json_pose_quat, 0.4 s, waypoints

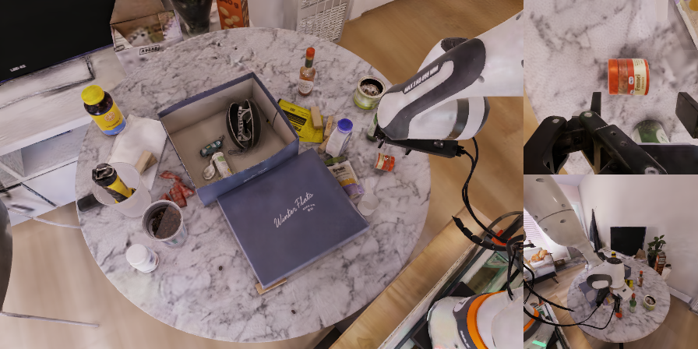R 372 -242 108, 0 0 -100, 85 53 0, 68. Camera 240 320 884, 35 -28 -89, -65 -76 -1
{"arm": {"position": [0.372, -0.242, 0.108], "rotation": [0.001, -0.484, -0.875, -0.001], "gripper": 0.068}}

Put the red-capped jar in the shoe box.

{"arm": {"position": [0.373, -0.246, 0.025], "rotation": [0.000, -0.483, -0.875, -0.002], "gripper": 0.067}}
